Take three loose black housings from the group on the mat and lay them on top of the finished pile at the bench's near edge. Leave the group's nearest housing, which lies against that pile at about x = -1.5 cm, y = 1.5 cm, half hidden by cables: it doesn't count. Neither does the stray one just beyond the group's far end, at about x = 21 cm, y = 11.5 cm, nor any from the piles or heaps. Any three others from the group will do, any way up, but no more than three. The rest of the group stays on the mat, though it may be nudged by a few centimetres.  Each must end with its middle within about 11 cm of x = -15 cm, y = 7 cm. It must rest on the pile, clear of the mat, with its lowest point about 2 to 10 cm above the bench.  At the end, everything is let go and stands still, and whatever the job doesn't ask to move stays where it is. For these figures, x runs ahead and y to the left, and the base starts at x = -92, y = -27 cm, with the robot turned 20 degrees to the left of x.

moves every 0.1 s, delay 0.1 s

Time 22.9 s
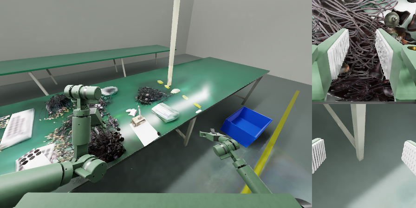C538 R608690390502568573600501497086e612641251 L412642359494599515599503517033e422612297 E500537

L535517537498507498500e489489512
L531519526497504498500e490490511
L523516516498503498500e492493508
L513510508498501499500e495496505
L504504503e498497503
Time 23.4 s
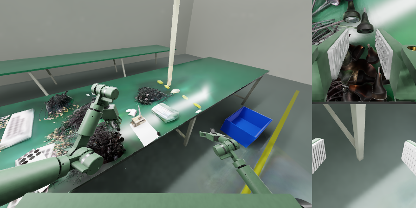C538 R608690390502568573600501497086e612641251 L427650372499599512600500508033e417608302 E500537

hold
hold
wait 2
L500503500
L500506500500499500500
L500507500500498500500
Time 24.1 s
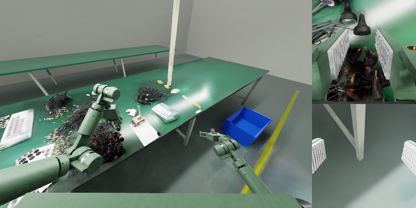C538 R608690390502568573600501497086e612641251 L427652372499599512600500510033e417608302 E500537

L500506500
L500505499
L500505499
L500505500
L500504500
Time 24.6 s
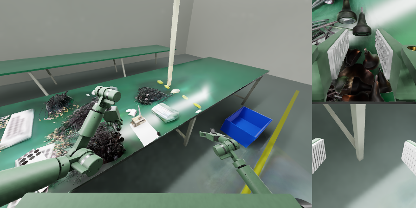C538 R608690390502568573600501497086e612641251 L427654372499599512599500510033e417609301 E500537

L499504500
L499504500
L500503500
L500502500
L500502500
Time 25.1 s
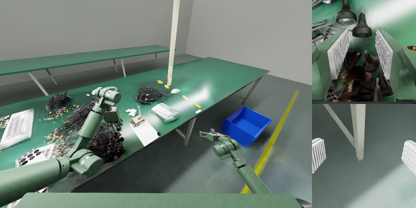C538 R608690390502568573600501497086e612641251 L427656372499599512599500510033e416610300 E500537

L500503500
L500503499
L500503499
L500502500
L500502500
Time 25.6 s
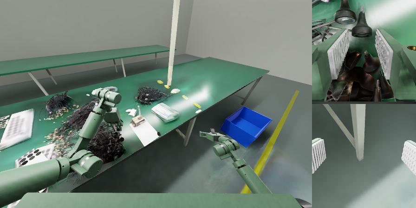C538 R608690390502568573600501497086e612641251 L427657372499599512599500510033e416611300 E500537

L500503500
L500503500
L500503500
L499502500
hold
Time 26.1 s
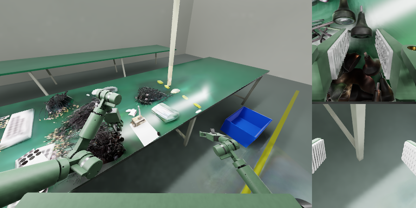C538 R608690390502568573600501497086e612641251 L427658372499599512599500510033e416611300 E500537

hold
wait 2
L500500500500499500495
L500500500500499500495
L500500500500500500489
L500500500500500500489
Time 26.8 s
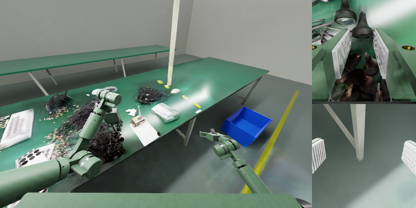C538 R608690390502568573600501497086e612641251 L427658372498599512599500511026e416611300 E500537

L500494500500500500489
L500488500500500500495
L501492500500500500495
L501492500500500500495
L500487500500500500505
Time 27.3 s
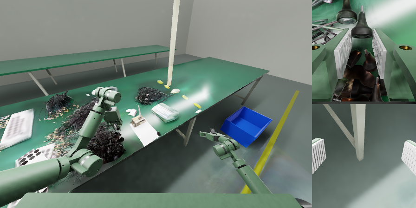C538 R608690390502568573600501497086e612641251 L427653372498599511599501511026e417609301 E500537

L500491501
L500491501
L500487500
L500491501
L500497501
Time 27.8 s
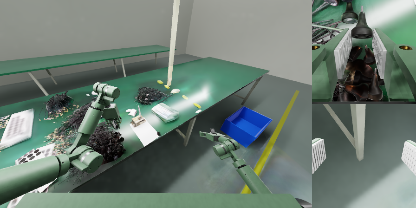C538 R608690390502568573600501497086e612641251 L427648372498599512599500511026e417606303 E500537

hold
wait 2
L499499500501499499500e497502500
L496496499502498498500e490504500
L492493498503496497500e481506501
L490489496504495496500e472508501
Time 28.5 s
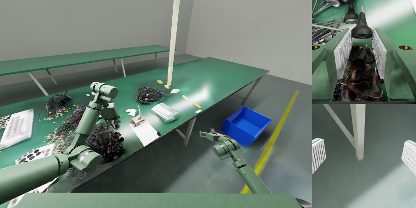C538 R608690390502568573600501497086e612641251 L425646372501599514599497514026e411608303 E500537

L488487491504496496500e466508500
L487487484503497496500e461509498
L487489476503499497500e457508496
L486492468502502499500e455507493
L485496460499503501500e455504492
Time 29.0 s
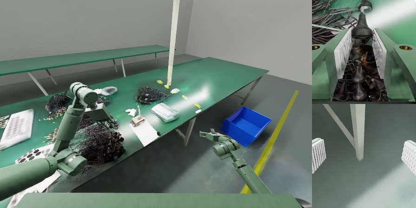C538 R608690390502568573600501497086e612641252 L419640360507598520598490517026e391611301 E500537

L485499455498504503500e457501491
L484502452498505504500e460500490
L483504453497505505500e465499489
L483505458496505505500e471497491
L486504467496504504500e478497493
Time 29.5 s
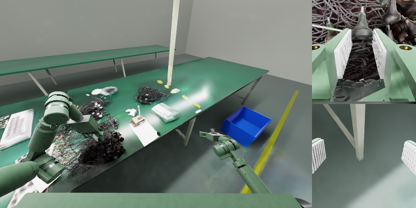C538 R608690390502568573600501497086e612641252 L410641335501599514600498509026e373611297 E500537

L491502480498503503500e488498496
L496501493e496500498
L500501498
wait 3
L499503499
L500506499
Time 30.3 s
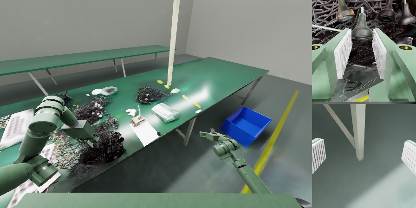C538 R608690390502568573600501497086e612641251 L408642331499599512600500506026e367611295 E500537

L500506499
L500505499
L500505500e492498497
L500505500e491498497
L499504499
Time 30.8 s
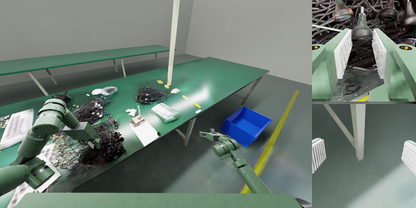C538 R608690390502568573600501497086e612641252 L408644331499599512600500506026e366611294 E500537

L500504499
L500503500
L499503500
L500503499
L500502499
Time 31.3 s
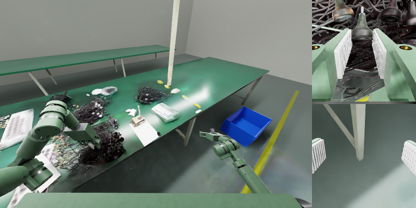C538 R608690390502568573600501497086e612641252 L408646331499599512600500506026e365612293 E500537

L500502500
L500503500
L500503499
L500502499
L500502499
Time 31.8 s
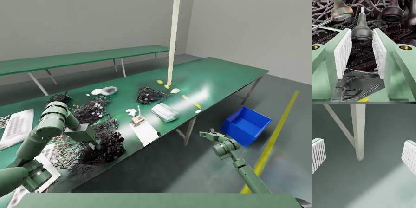C538 R608690390502568573600501497086e612641252 L408647331499599512600500506026e364612292 E500537

L500503499
L500503500
L500502500
L500502499
hold
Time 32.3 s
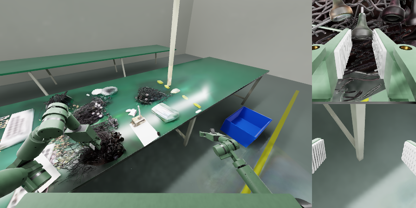C538 R608690390502568573600501497086e612641252 L408648331499599512600500506026e364613291 E500537

hold
hold
hold
L500500500500500500514
L500500500500500500507
L500495500500500500505
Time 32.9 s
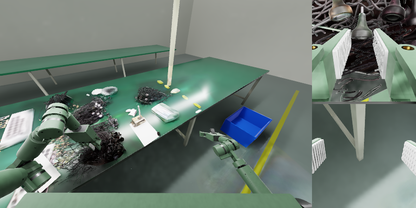C538 R608690390502568573600501497086e612641252 L408649330499599512600500506033e364613292 E500537

L500491500
L500489501
L500488501
L501488501
L501489501
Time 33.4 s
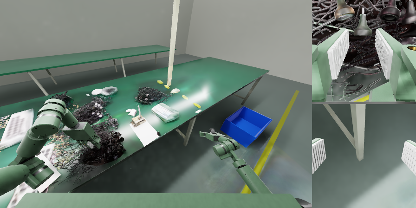C538 R608690390502568573600501497086e612641252 L408643330499599512600501506033e365611294 E500537

L500494501
hold
hold
hold
L502499504500499499500e502501501
L506498516502497498500e508502503
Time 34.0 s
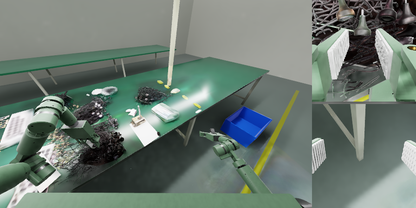C538 R608690390502568573600501497086e612641252 L408641331499599512600500507033e368610296 E500537

L510497532503496496500e516502506
L513496543504494495500e524502509
L513496550504493495500e530502511
L512497552503494496500e535500512
L510500551502493497500e539498511
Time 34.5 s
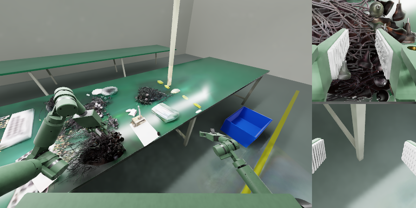C538 R608690390502568573600501497086e612641252 L414639356505598519598491517033e381610300 E500537

L509505546501495499500e541497510
L508510538499497501500e542495508
L508513529497499502500e541493506
L509515520497502503500e538492504
L509516512496503503500e534492502
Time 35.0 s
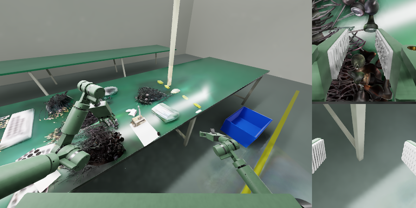C538 R608690390502568573600501497086e612641251 L418645375502599517598494521033e402607305 E500537

L509515506495504504500e528492502
L508511503497504503500e521493501
L505506501498502502500e512497500
L502502500e504498501
hold
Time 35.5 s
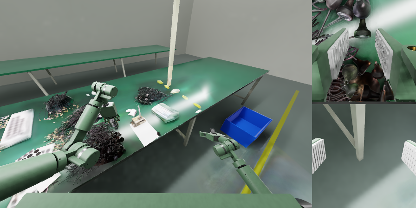C538 R608690390502568573600501497086e612641251 L421650377498599511599500517033e412604305 E500537

hold
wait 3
L500504500
L500506500
L500507499
L499506500
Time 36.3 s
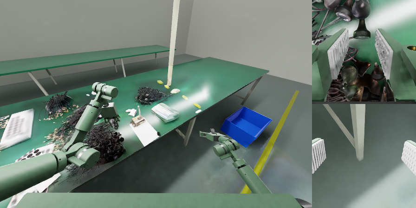C538 R608690390502568573600501497086e612641251 L421652377498599511599500517033e412605305 E500537

L499505500
L500505500
L500505500
L500504499
L500503500
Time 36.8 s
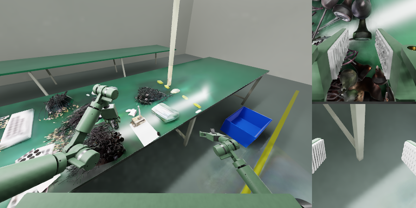C538 R608690390502568573600501497086e612641251 L421655377498599511599500517033e412606304 E500537

L500503500
L500503500
L500503500
L500502500
L500502500
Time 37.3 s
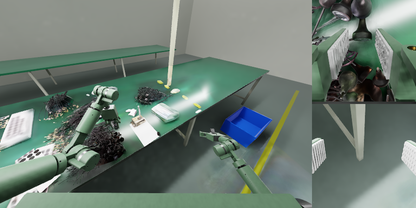C538 R608690390502568573600501497086e612641251 L421656377498599511599500517033e412607303 E500537

L500503500
L500503500
L500502500
L500502500
L500503499
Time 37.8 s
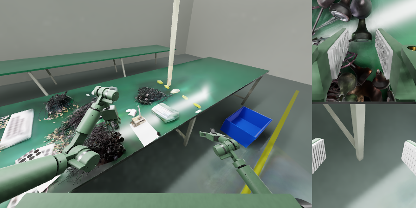C538 R608690390502568573600501497086e612641251 L421657377498599511599500517033e412607303 E500537

L500503499
L500503500
L500502500
hold
hold
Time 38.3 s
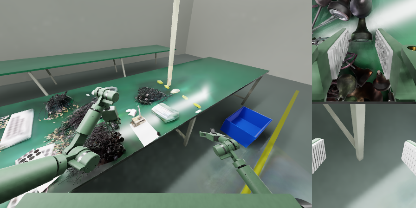C538 R608690390502568573600501497086e612641251 L421658377498599511599500517033e412608303 E500537

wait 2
L500500500500500500495
L500500500500500500495
L500500500500500500489
L500500500500500500489
L500500497500500500489
L501499494500500500489
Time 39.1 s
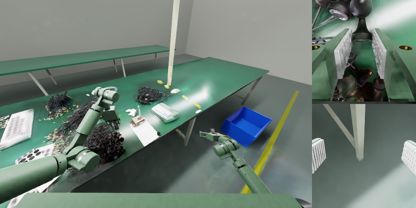C538 R608690390502568573600501497086e612641251 L421658376498599511599500517026e412608303 E500537

L501499493500500499495
L501499494500500499495
L501494496500501500495
L501488497500500500505
L501489498
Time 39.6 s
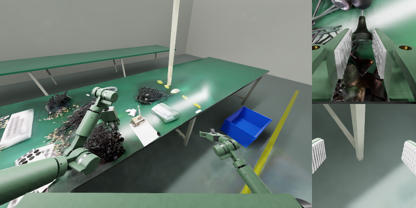C538 R608690390502568573600501497086e612641251 L422655373498599511599500517026e413609302 E500537

L500489500
L500487501
L500489500
L500490500
L501488501
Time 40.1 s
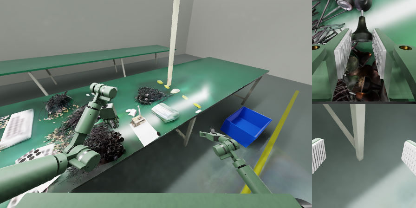C538 R608690390502568573600501497086e612641251 L422649373498599511599500517026e413606304 E500537

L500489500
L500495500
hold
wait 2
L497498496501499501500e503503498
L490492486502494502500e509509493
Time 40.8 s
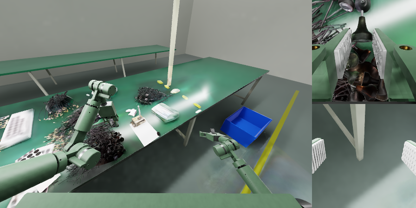C538 R608690390502568573600501497086e612641251 L421646373497599512598500518026e415606303 E500537

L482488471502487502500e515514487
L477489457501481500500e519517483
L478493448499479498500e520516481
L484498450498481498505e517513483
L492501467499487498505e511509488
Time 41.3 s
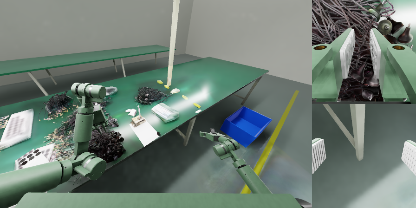C538 R608690390502568573600501497086e612641251 L409641349493599510587501550019e422612297 E500537

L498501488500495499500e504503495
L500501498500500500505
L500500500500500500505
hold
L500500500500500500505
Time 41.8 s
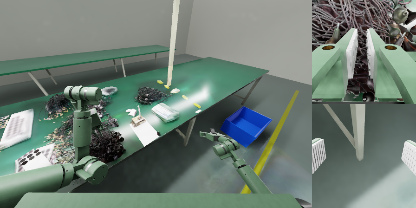C538 R608690390502568573600501497086e612641251 L409641346493599510585500553010e424614294 E500537

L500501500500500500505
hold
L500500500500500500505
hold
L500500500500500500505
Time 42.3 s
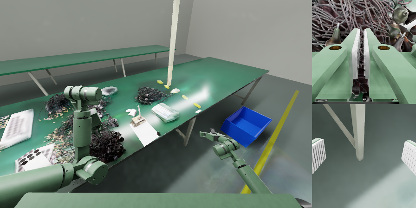C538 R608690390502568573600501497086e612641251 L409641346493599510585500553001e424614294 E500537

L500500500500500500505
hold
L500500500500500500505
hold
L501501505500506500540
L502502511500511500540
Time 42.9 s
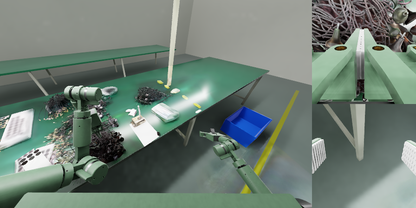C538 R608690390502568573600501497086e612641251 L409641347494599510587500549008e424614295 E500537

L502502512500512500540
L502502512500513500523
L501502508500507500511
L501501508500507500505
L502502511500511500500
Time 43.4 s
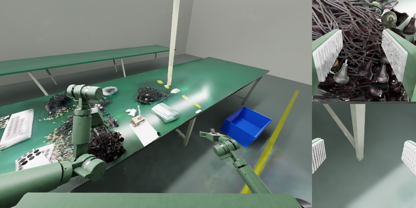C538 R608690390502568573600501497086e612641251 L411642353496599511595500531050e421613296 E500537

L500502507500507500500
L500501506500507500500
L502501509500509500500
L501501509500509500500
L501502508500508500500
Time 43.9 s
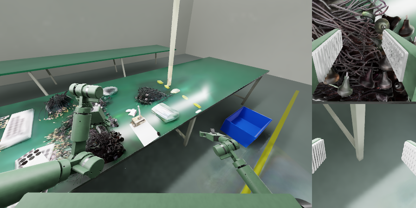C538 R608690390502568573600501497086e612641251 L411643358499599512599500513050e418612298 E500537

L501502507500507500500
L501501506500506500500
L501501505500506500500
L500500504500504500500
L500500504500503500500
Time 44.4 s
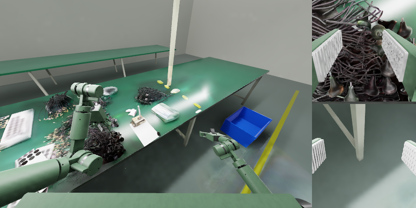C538 R608690390502568573600501497086e612641251 L412643361500599512600500504050e416611300 E500537

L501501504500504500500
L501501504500504500500
L501501503500504500500
L500501503500504500500
L500500503500503500500
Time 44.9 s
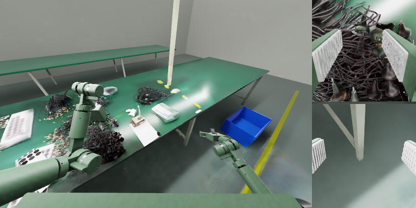C538 R608690390502568573600501497086e612641251 L412644363501599512600500496050e414610300 E500537

L500500503500502500500
L500501503500503500500
hold
L500500501
L501500502500502500500
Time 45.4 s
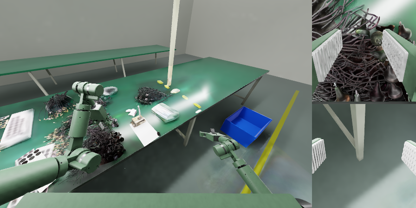C538 R608690390502568573600501497086e612641251 L412644364501599512600500493050e413610301 E500537

L501501502500503500500
L500501502500502500500
L500500502500502500500
L500500502500503500500
L500501502
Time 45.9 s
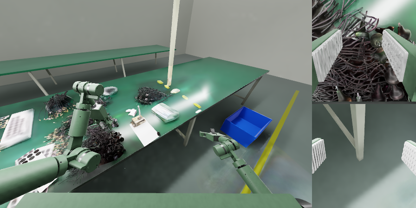C538 R608690390502568573600501497086e612641251 L413644365502599512599500487050e413609302 E500537

L501501502500502500500
L501500503500503500500
hold
hold
hold
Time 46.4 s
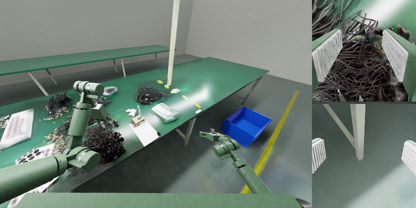C538 R608690390502568573600501497086e612641251 L413644366502599512599500485050e412609302 E500537

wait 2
L500505503500497500495
L500510507500495500495
L500507504499497500495
L500506504499497500489
L501508506500495500489
L501507505500496500489
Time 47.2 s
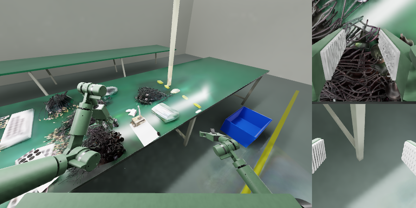C538 R608690390502568573600501497086e612641251 L413648370501599512600500493033e412609302 E500537

L500507503500498500489
L500507502500498500495
L500508502500498500495
L500507502
L500506500
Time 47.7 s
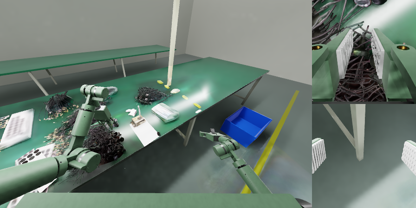C538 R608690390502568573600501497086e612641251 L413652371501599512600500496023e413610301 E500537

L500506500
L500505500
L500504499
L500504500
L500504500
